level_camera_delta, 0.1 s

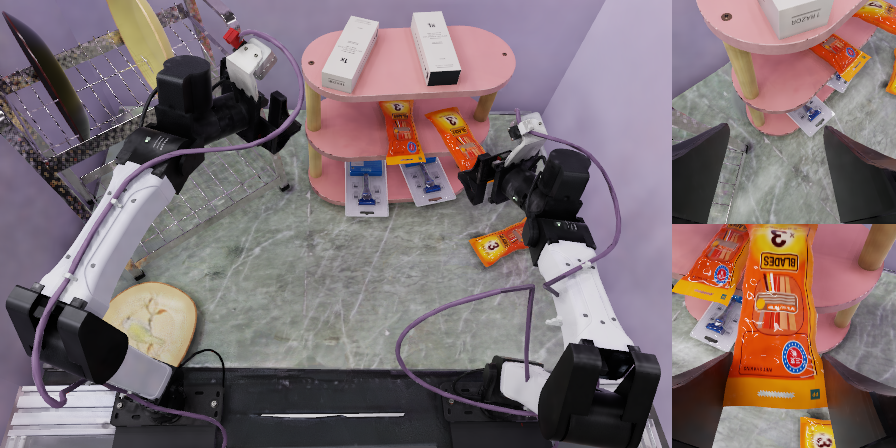R 282 708 555, -39 27 88, 92 4 40, 73. L -88 585 575, 66 27 70, 73 -1 -69, 79. Camera 958, 1 85 52, 100 -1 0

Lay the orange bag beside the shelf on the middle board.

R508507544495519495460 L500500500500500500501
